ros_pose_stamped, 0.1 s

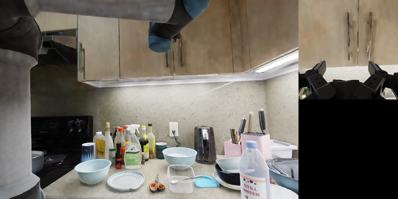R 616 -2 711, 91 40 -4, 40 -92 -3, 85. Camera -27 -308 371, 84 53 7, 54 -84 -3
pose: {position: {x: 0.6160, y: -0.0017, z: 0.7115}, orientation: {x: -0.708, y: -0.139, z: -0.675, w: 0.152}}
gripper: {position: 0.0850}

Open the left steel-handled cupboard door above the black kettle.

pose: {position: {x: 0.6257, y: 0.0003, z: 0.7181}, orientation: {x: -0.692, y: -0.153, z: -0.688, w: 0.157}}
